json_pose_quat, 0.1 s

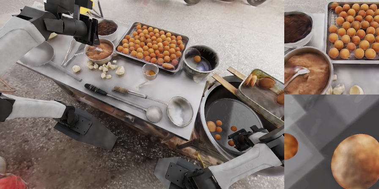R 335 -590 27, 27 -24 -93, -64 -77 1, 54. L 330 312 524, 74 2 -67, 3 -100 -1, 42. Camera -13 -90 946, 41 19 -89, 42 -91 0
{"right": {"position": [0.335, -0.590, 0.027], "rotation": [0.067, 0.924, -0.334, 0.172], "gripper": 0.054}, "left": {"position": [0.330, 0.312, 0.524], "rotation": [0.008, -0.913, -0.012, -0.408], "gripper": 0.042}}

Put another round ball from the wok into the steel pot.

{"right": {"position": [0.332, -0.588, 0.023], "rotation": [0.066, 0.925, -0.335, 0.168]}}
